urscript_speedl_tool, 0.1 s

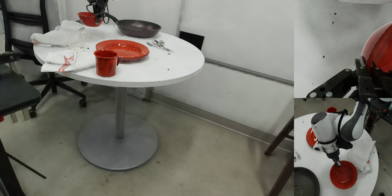R -262 254 1189, -24 93 29, -59 -38 71, 5. Camera 342, 6 53 85, 99 -11 0

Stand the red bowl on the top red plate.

speedl(in_tool([-0.001, -0.073, -0.112, 0.00, 0.00, 0.00]), a=5)
rq_move(255)
